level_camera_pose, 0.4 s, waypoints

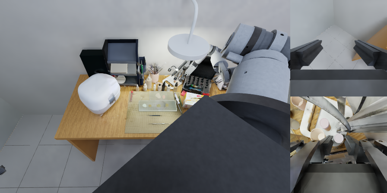R 309 836 851, -29 94 18, 51 0 86, 31. L -777 790 125, -47 68 56, 75 -2 66, 74. Base. Head -40 52. Camera 873, 0 79 62, 100 0 0
R577709463471594518551500586031 L306698281453568556575498566074 B500500500 E500500

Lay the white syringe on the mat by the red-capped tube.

R579689460469593521553498585031 E501500
